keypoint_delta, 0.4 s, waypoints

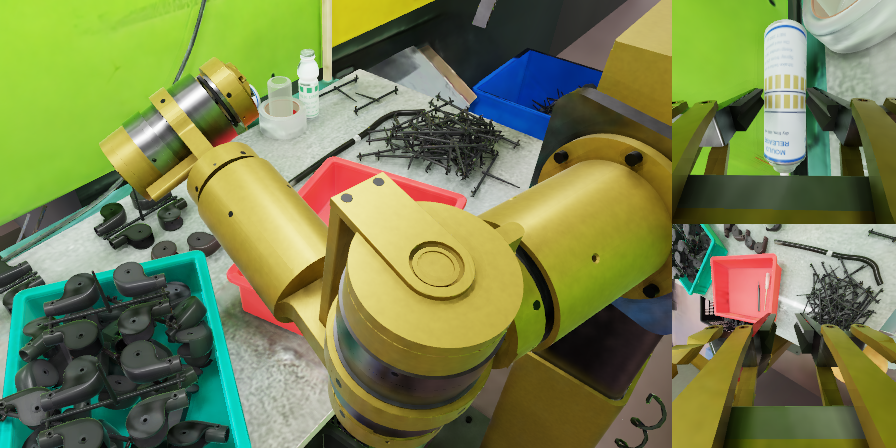R 240 343 877, -28 92 -27, 30 35 89, 24. L -238 606 1035, -24 57 79, 46 78 -43, 56. Camera 670, 0 67 74, 100 -1 0

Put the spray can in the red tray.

R500500500499498496502501504 L507477489494489507504504497
